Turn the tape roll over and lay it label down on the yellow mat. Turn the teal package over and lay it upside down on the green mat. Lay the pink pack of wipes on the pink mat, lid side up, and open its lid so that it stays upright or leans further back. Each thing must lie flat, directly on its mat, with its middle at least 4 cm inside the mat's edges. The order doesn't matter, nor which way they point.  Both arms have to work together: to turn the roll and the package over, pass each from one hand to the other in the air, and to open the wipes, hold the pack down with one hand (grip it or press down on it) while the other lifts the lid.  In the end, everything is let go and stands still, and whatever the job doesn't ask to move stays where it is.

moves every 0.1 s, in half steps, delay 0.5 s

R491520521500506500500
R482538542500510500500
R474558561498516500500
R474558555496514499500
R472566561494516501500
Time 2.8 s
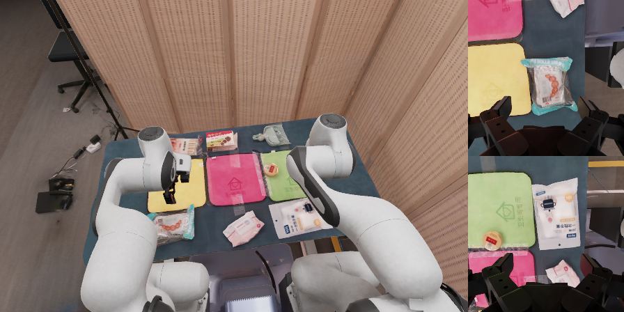C556 R567720372500600503509503400085e578638251 L444726359500600496505496400085e452638244

R469564566494518503500
R466564574494520503500
R472552561494516503500
R471554565494518503500
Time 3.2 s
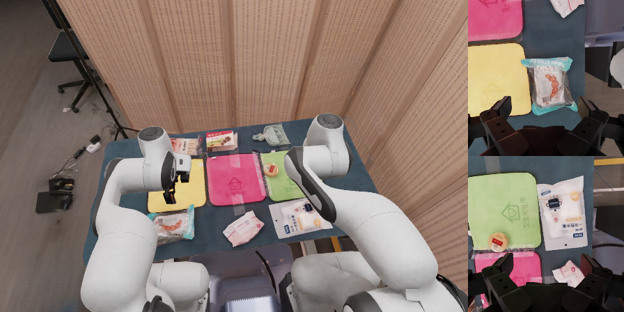C556 R566725377500600505504505400085e577636257 L444726359500600496505496400085e452638244

R469558568496518503500
R466564574496520503500
R472554561496516503500
R469558563496518503500
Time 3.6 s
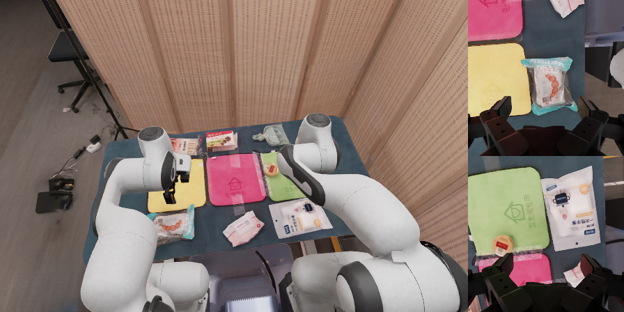C556 R563732384501600504498504400085e575632268 L444726359500600496505496400085e452638244

R469560566496520503500
R466564574496520501500
R472554561496516501500
R473558565496516501500
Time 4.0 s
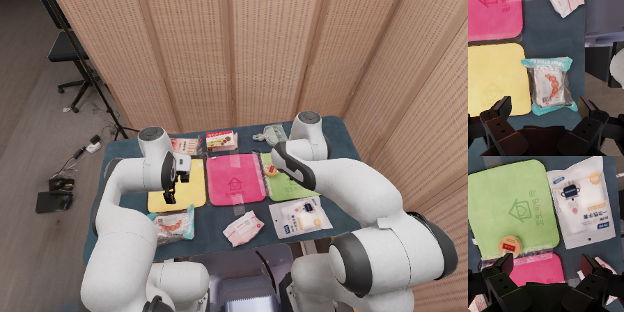C556 R559739393501600503491503400085e574630281 L444726359500600496505496400085e452638244

R475562569498518500500
R472566577498520500500
R477556564498516500500
R477560566496514497500
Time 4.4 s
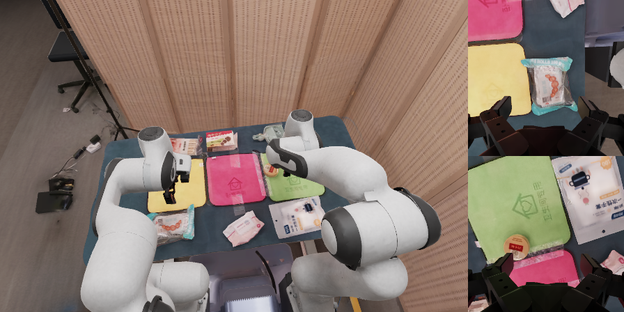C556 R555747401500600503483502402085e572630294 L444726359500600496505496400085e452638244

R477564570496516497500
R472568577498518498500
R475558563498514498500
R476568559498512498500
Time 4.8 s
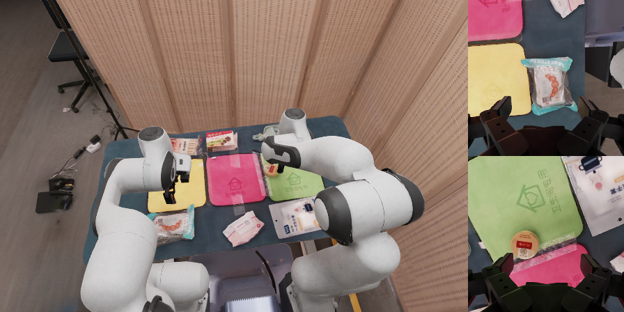C556 R552754410499600502475502403085e571633307 L444726359500600496505496400085e452638244

R477574553498512498500
R477576549498512498500
R483566540498508498500
R488562529
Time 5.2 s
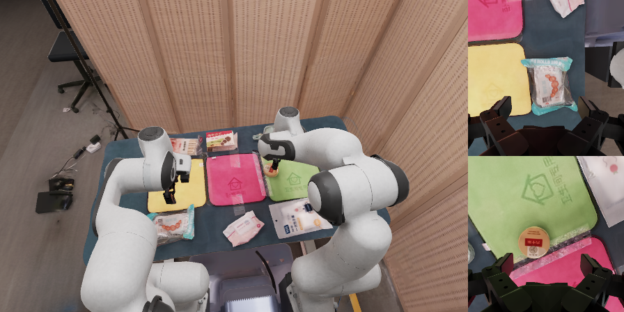C556 R549762418499600501467501405085e570637319 L444726359500600496505496400085e452638244

R495554520
R498548514
R501542510
R501538508
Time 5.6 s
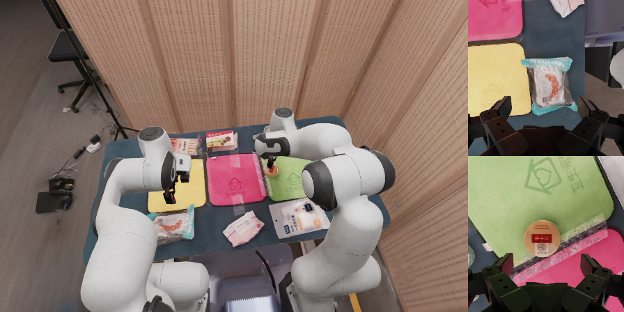C556 R546770425498600500462499407085e569642329 L444726359500600496505496400085e452638244

R499534508
R499532508
R499530508
R499530508
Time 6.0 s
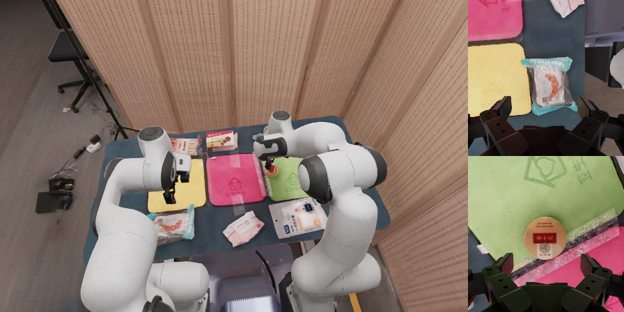C556 R545778427498600499462499408085e569645334 L444726359500600496505496400085e452638244

R501526508
R501522508
R501516508
R499512508
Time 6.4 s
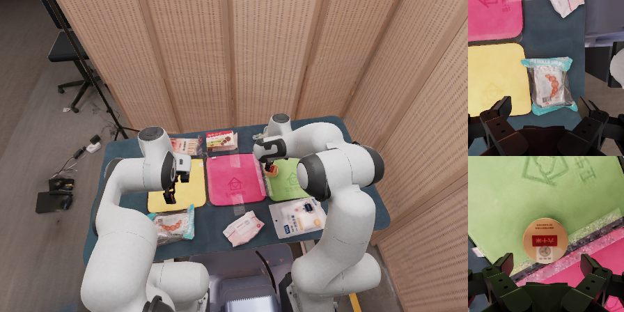C556 R545781427498600499462499408085e568647336 L444726359500600496505496400085e452638244

R499512508
R499512508
R499512506
R499510504
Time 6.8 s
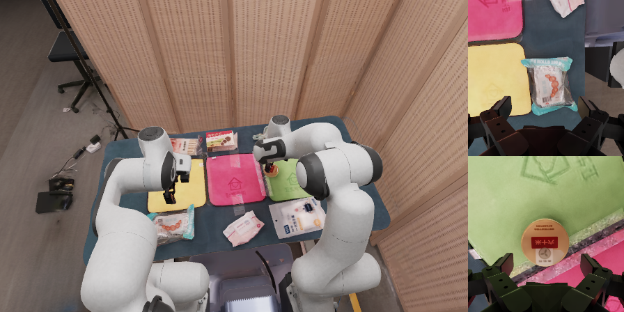C556 R545783427498600499461499408085e568648338 L444726359500600496505496400085e452638244

R499506504
hold
hold
R502496500
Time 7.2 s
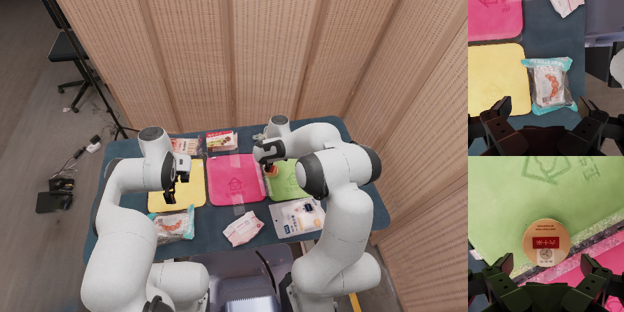C556 R545784427499600500461499408085e568648338 L444726359500600496505496400085e452638244

R500496498
R501496496
R501496496
R501496496
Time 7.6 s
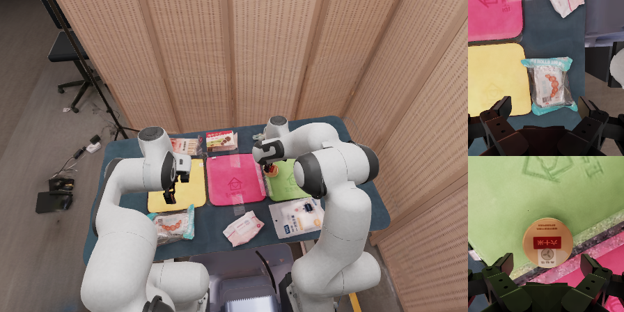C556 R544785428500600500461500408085e567649339 L444726359500600496505496400085e452638244

R501498496
R501498496
R507512491
R514524488
R516532486
R514538488
R509540491
R505538495
R504528499
R502526498
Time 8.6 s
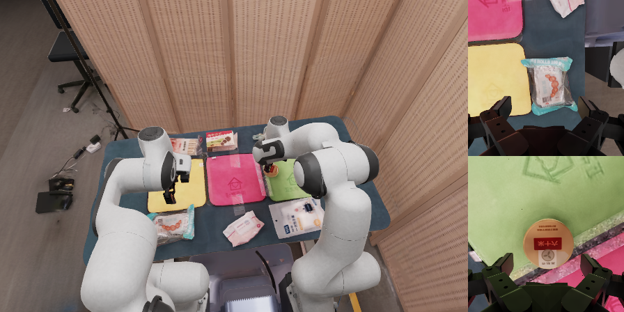C556 R545786427500600500461500408085e567650340 L444726359500600496505496400085e452638244

R504524501
R502524500
R502526500
R502522500
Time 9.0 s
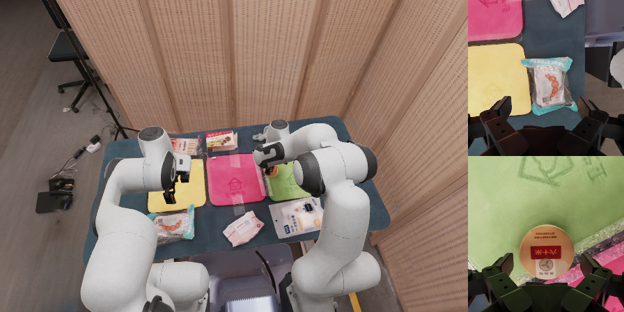C556 R546791426500600499461499408085e567651341 L444726359500600496505496400085e452638244

R502518502
R502514502
R502510502
R502508502
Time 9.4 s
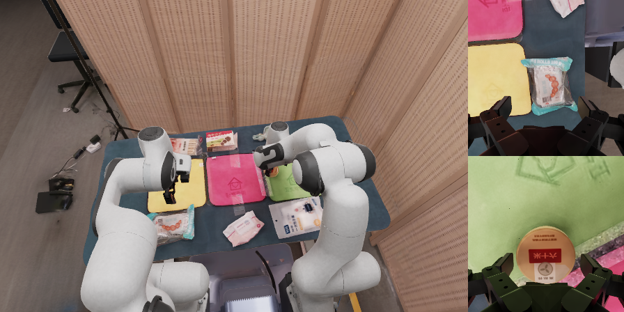C556 R546793426500600499461499408085e567652342 L444726359500600496505496400085e452638244

R502508502
R502508502
R502506502
R502504500
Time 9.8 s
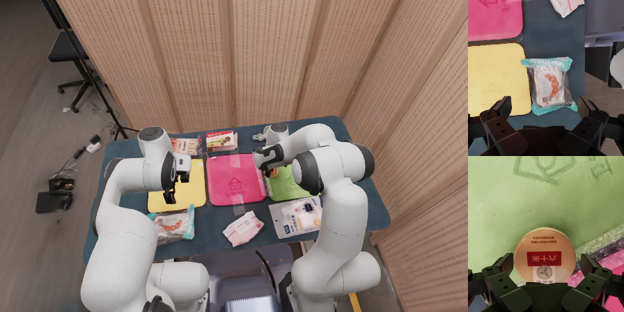C556 R546794426500600499461499408085e567653343 L444726359500600496505496400085e452638244

hold
hold
hold
hold
R500498502500500500460
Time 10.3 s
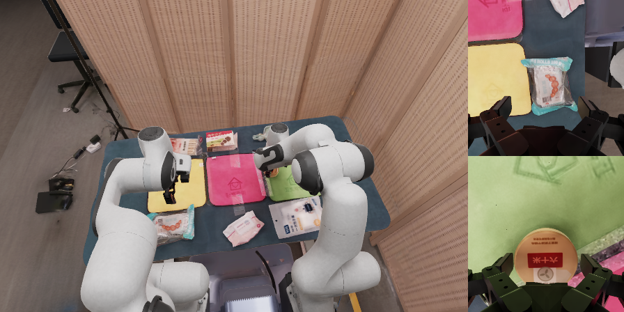C556 R547795426500600500461500408085e567653344 L444726359500600496505496400085e452638244

R500498502500500500460
R500498502500500500460
R500494498500500500460
R500496498500500500460
R500496498500500500460
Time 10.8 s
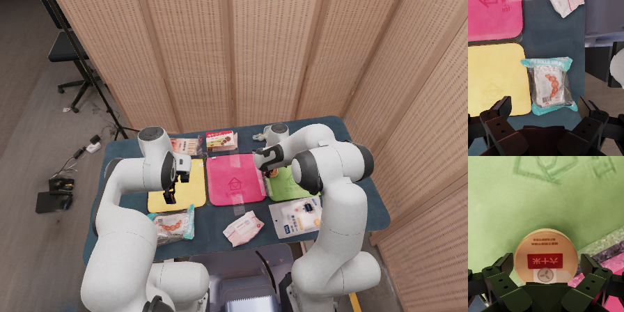C556 R547796426500600500461500408083e567653344 L444726359500600496505496400085e452638244

R500496498
R500496498
R500496498
R500496498
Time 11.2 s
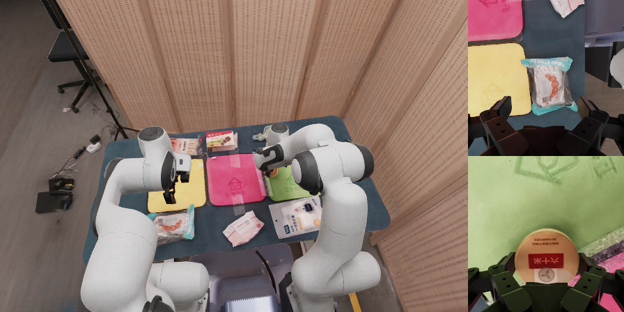C556 R547795427500600500461500408076e567653344 L444726359500600496505496400085e452638244

R500496498
R500496498
R500496498
R500496498
R500496498
R500496498
R500496498
R501496496
R501498496
R501500496
R501500494
R501500494
R501500494
hold
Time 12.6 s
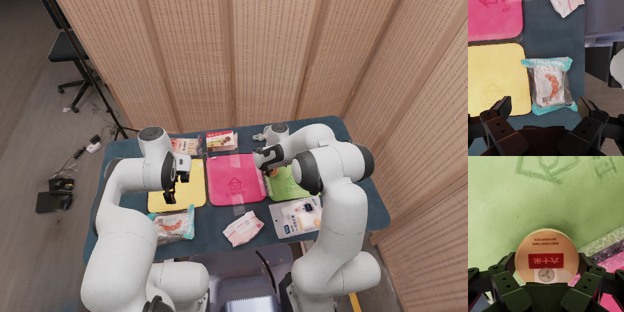C556 R547795427500600501461500408076e567653343 L444726359500600496505496400085e452638244

hold
hold
hold
hold
R500470500 L511506508495494489500
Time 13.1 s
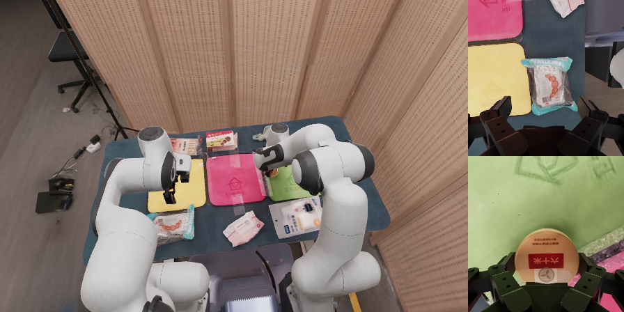C556 R547795426500600500461500408076e567653343 L444726359500600496505496400085e452638244

R498440500 L520510515489486476500
R498434500 L524512517487484474500
R485426488504494513490 L529518524482480467500
R469428476509486525490 L536522531479478463500
R457440462513480538490 L544524536476476456500
R455450460517478543490 L543526538474476456500
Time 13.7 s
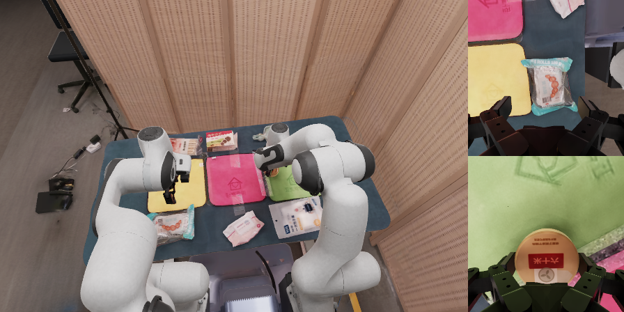C556 R547793426500600501461500408076e567652342 L444726360502600496506496400085e452638245

R459458458520478543490 L543526540472476454500
R459462460520476543490 L543524540472476454500
R458462464522476543490 L543522540474476454500
R456458468523476541490 L541522540474476454500
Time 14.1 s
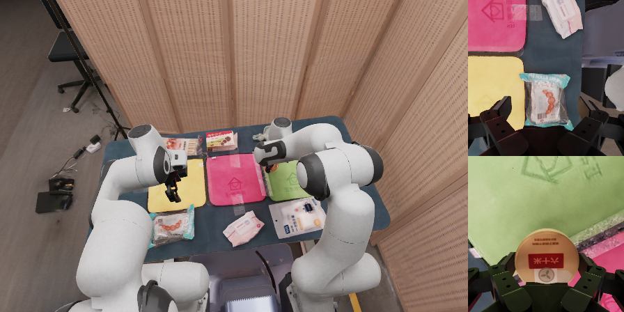C556 R544783426493600503464500407076e569647336 L448727362518598492515489402085e450635251

R457456472523478541490 L541522540476478454500
R455456474523478541490 L541522540476478452500
R453454472520478543490 L541522540478478453500
R449452471520476545490 L541524540478478453500
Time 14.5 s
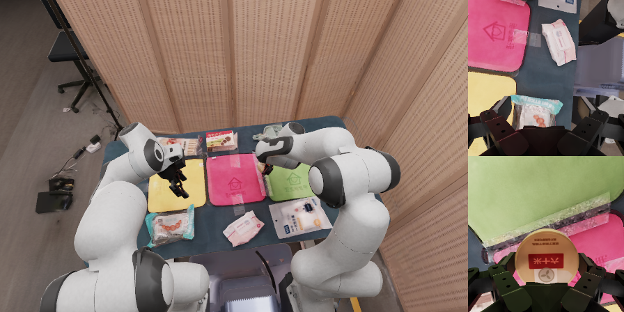C556 R536776419469595509476501403076e575642329 L454731366542590486525474407085e447632264

R449448473520476545490 L539524540478478453500
R449446473522476547490 L539524540478478455500
R447446475522478547490 L537524541480478455500
R447444475522478547490 L537524541480476455500
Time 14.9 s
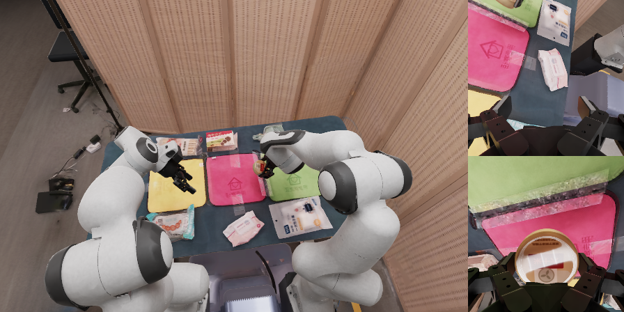C556 R529771414448585513487507401076e578639324 L460733371563576484529457414085e445630277

R447444475522478547490 L537524541480476453500
R447444477524478548490 L535524541480476453500
R447444477524480548490 L533524541480476453500
R446444479524480550490 L531526540482476453500
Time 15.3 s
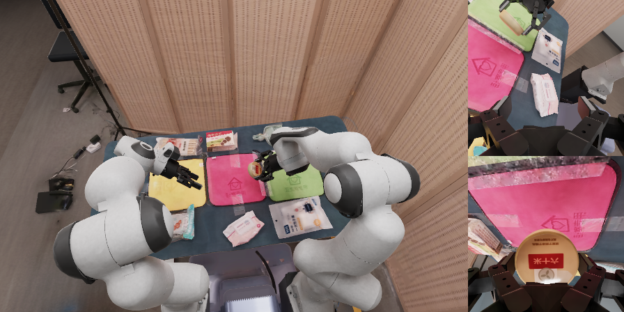C556 R522765408429569512497514401076e581638321 L467736376581557487529442424085e444631290

R444446480521480551490 L529526540482476453500
R444448484521480553490 L529526540482474453500
R445450491521482553490 L537524539483476457500
R448452497519484553490 L544522536487480462500
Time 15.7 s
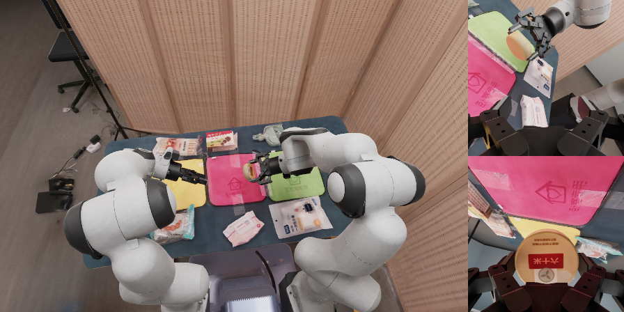C556 R515758402414551507506524403076e583638321 L473738381593536494524428434085e443634302

R457458506516490545490 L541516528490486470500
R466462516513492538490 L540510519494492481500
R473464521512494534490 L532504514500494488500
R477466521510494530490 L527498512501496492500
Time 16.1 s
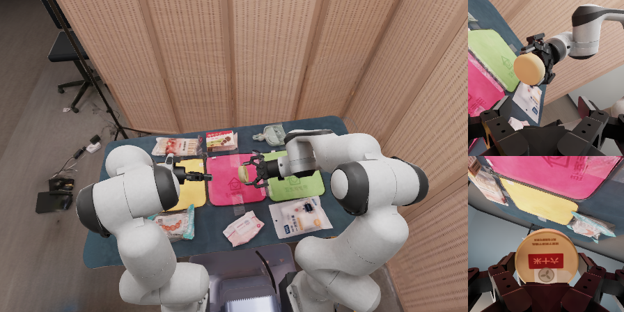C556 R508752394405532499513535407076e586639322 L478741386599515504514418445085e443638314

R481468520511496526490 L525498509503496494500
R485472520509496521490 L523500507
R485474518509496521490 L524502505
R485474518509496521490 L526504505
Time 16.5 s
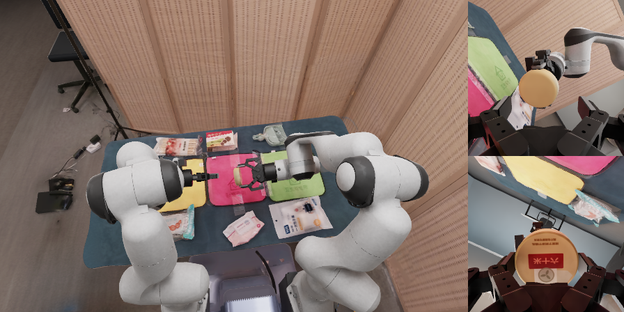C556 R502748390402516493514542410076e590642327 L485744389599503510507413451085e443642321

R485474518509496521490 L526506503
R489478521508496517490 L522508503
R493482521506498515490 L516510502
R495484524506500513490 L510510501
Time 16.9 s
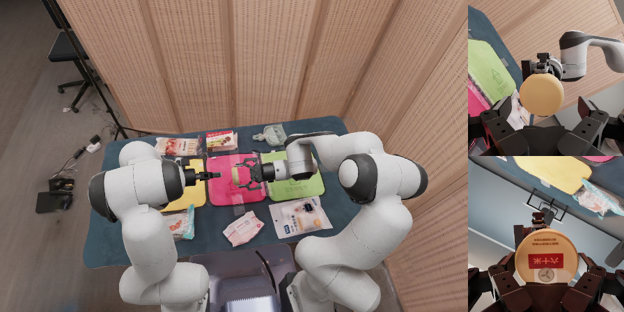C556 R500746389401509490512545412076e593644330 L488743390599500511506413451085e444642322

R495484524506500513490 L508510501
R495484524504500513490 L508510501
R497482524504500513490 L508510501
R497486522503500510490 L506508499
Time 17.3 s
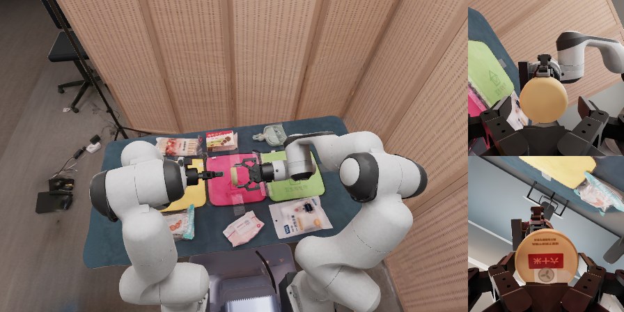C556 R499745388401505488513548413076e594646331 L491743390599499510505413450085e445642322

R498492516503500508490 L502504498
R499496508
hold
hold
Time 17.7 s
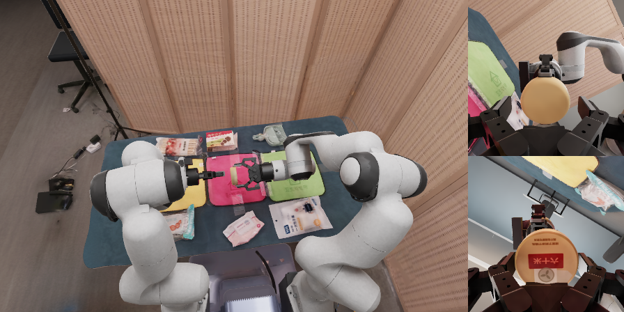C556 R498744389401503488512549414076e595647332 L491743391599500512506413450085e445642322

R501500496
hold
hold
hold
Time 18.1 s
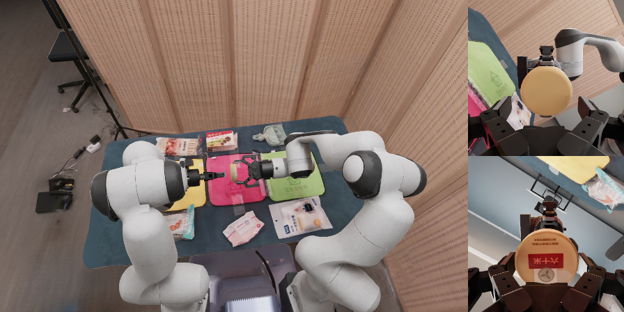C556 R498743392401499488509551414076e597649334 L492744390599500512506414450085e445642322

hold
L514498504
L525496507
L529496506
L534496505
L532496502
L528496502
R501502496 L520496501
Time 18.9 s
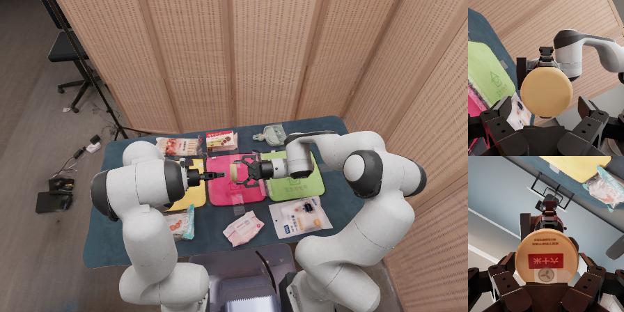C556 R498743392401498488509551414076e598650335 L492744391599499513506414450085e445642322

R499502496 L518496500
R499502496 L518496500
L522496501
L524496501
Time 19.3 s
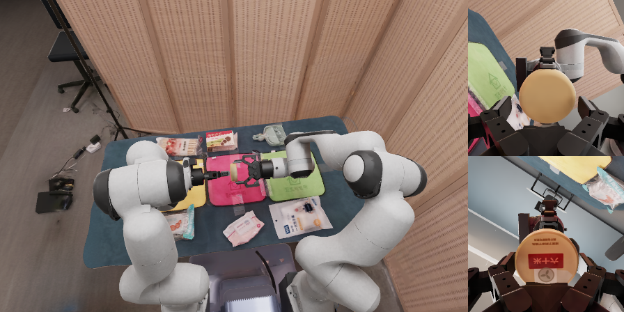C556 R498742392401499488510551415076e597649334 L497744392599499512506414450085e447642322

L520496501
L514496498
L508496499
L504496499
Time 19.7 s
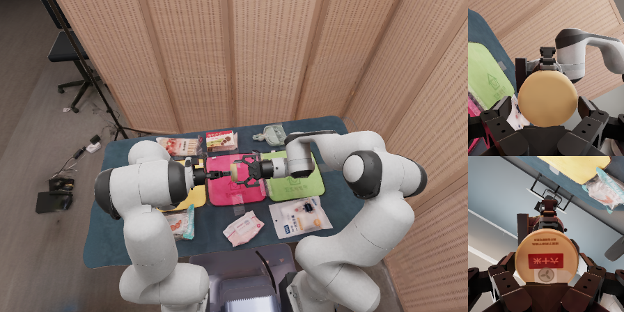C556 R498743392401499488510551415076e597649334 L498744392599499512505414450085e447642322

L504496499
L504496499
L504496499
L504496499
